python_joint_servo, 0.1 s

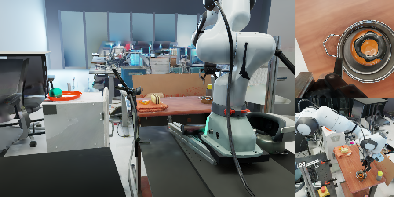R joints -20 37 6 -89 -5 110 3, 604 -168 123, -27 7 -96, 27 96 -1, 68. Camera -751 383 374, 97 -11 -24, -11 -99 0
arm.servo_j([-0.346, 0.643, 0.098, -1.555, -0.083, 1.924, 0.055])
arm.gripper.move(0.068)

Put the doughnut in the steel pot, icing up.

arm.servo_j([-0.351, 0.631, 0.106, -1.569, -0.073, 1.928, 0.050])
